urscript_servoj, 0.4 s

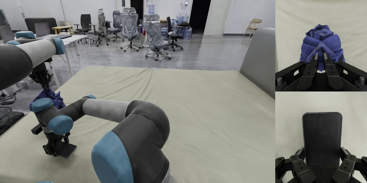R joints -120 -37 55 -108 -90 -19, 286 461 52, 0 0 -100, 98 -19 0, 73. L joints -161 -74 80 -96 -90 13, 526 639 289, 0 0 -100, 11 -99 0, 10. Camera -143 6 692, 85 9 -52, 11 -99 0
servoj([-2.0878, -0.6440, 0.9638, -1.8910, -1.5699, -0.3252]) # right
rq_move(37) # right
servoj([-2.8021, -1.2989, 1.3972, -1.6729, -1.5702, 0.2262]) # left
rq_move(226) # left

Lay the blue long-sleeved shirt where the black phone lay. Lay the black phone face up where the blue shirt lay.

servoj([-2.0832, -0.6391, 0.9688, -1.8997, -1.5750, -0.3267]) # right
rq_move(157) # right
rq_move(255) # left
